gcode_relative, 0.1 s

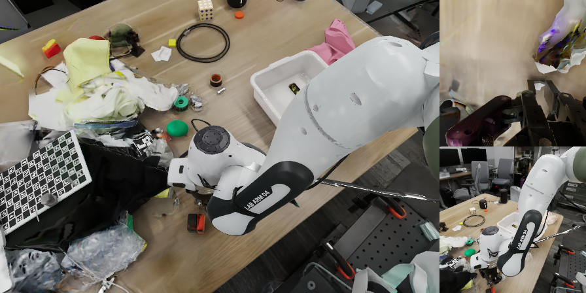R 518 315 16, 0 17 -99, -100 -4 0, 13. Camera 310 406 826, 35 -28 -89, -62 -78 0

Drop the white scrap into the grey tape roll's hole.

G91 G1 X-0.1 Y-0.4 Z2.3 A-0.1 B0.1 C-0.3 S0.0
